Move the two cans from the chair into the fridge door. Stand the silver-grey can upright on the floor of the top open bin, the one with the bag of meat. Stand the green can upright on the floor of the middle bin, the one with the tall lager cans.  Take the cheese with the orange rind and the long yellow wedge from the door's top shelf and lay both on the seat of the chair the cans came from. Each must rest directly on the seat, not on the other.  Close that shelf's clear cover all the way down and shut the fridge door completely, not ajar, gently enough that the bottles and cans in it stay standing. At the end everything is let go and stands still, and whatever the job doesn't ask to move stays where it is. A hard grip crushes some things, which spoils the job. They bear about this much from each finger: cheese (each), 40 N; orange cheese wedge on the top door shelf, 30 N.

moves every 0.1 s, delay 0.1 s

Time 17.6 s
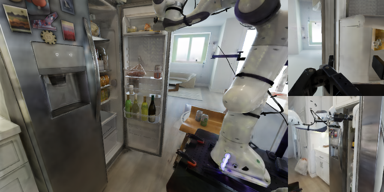C518 R540434523525514596403501526068e603456376

hold
hold
hold
R496499491
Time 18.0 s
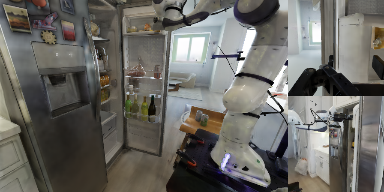C518 R539434523526514596403501526068e602456376

R492497483
R484495472
R478492464500499500500
R478492464
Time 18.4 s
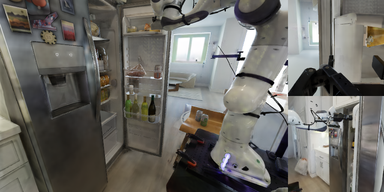C518 R535433518526514596403501526068e602456376

R472493476500497500521
R467495490500495500521
R463497501499495500517
R458498510499495499508
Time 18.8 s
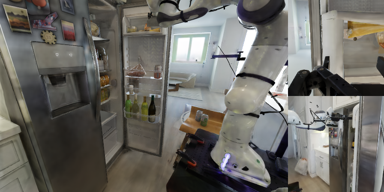C518 R525430512522514597402500522088e600456376

R455499514499494499500
R457498515499495499500
R465497514499495499500
R471496512500496499500
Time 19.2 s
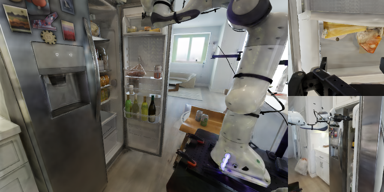C518 R513431515517515597402501517088e594458381

R475495510500496499500
R478495508500496499500
R481495507500497499500
R483496506500497499500
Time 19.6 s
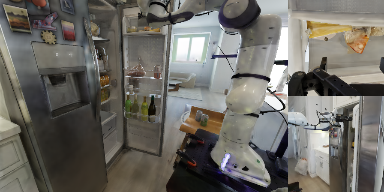C518 R508430517515514598401501515088e590459385

R486497505
R487497504
R487497504500497499500
R488497504
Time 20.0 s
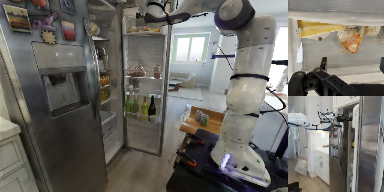C518 R504430518514514598401501514088e588460387

R491497503
R493498502
R495498502
R496498501
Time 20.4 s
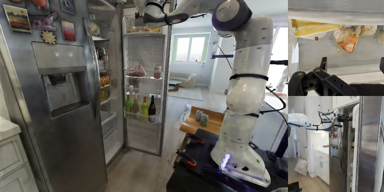C518 R502430519513514598401501513088e586461389

R497498501
R497498500
R498499500
hold
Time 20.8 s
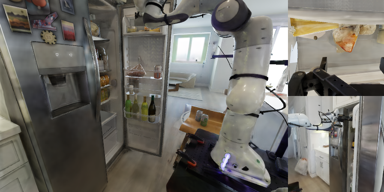C518 R502430519513514598401501513088e586461389

hold
R500500502
hold
hold
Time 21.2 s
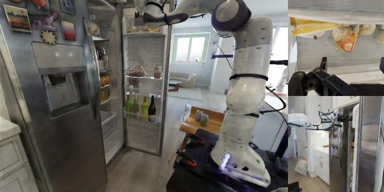C518 R502429519513514598401502512088e586461389

hold
hold
hold
hold
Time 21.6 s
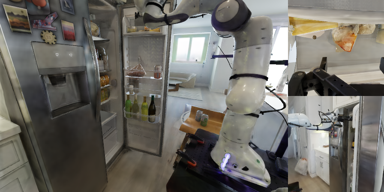C518 R502429519512514598401502512088e586461389

R500502505501502499490
R501504510503504497490
R501508522508510494492
R502511532512514491500
R504512539513516492500
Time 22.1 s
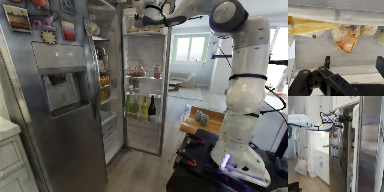C518 R502431524518508598402507517078e583464393

R503510541512515494500
R506503540509511497500
R508497535507508499500
R508492525505506500500
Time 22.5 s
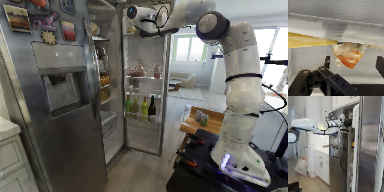C518 R504436537528499596405512528078e576470401

R507490520504504501500
R505490517503502500500
R505491515
R503493514
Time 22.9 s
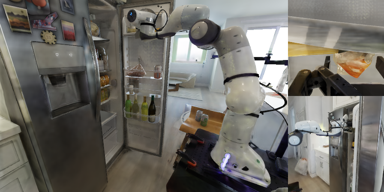C518 R506435543531497595405511531078e573474406

R502494512
R501495509
R500496508
R500496508
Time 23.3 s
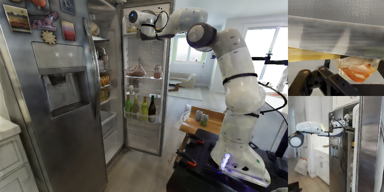C518 R508435547531496595406511531078e572476408

R500496508
R500497506
R499497504
R498497501
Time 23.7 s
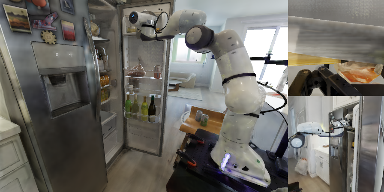C518 R508434549531496595406511531078e571478410

R497497500
R497498499
R497498499
R498499498
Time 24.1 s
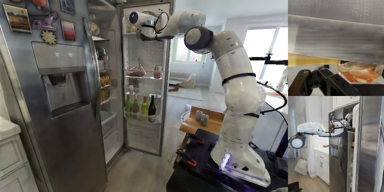C518 R508434550531495595406511531078e571479410

R498500498
R498500498
R499501499
R500501499
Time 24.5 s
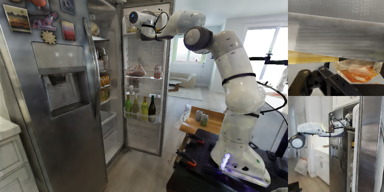C518 R507434549530495595405511531078e570479410

hold
hold
R501500500500501500481
R500500500500501500481
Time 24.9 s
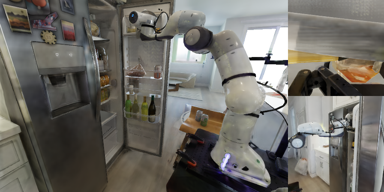C518 R507434549531495595406511531075e570479410

R500500500500500500484
R501500500500500501494
hold
hold
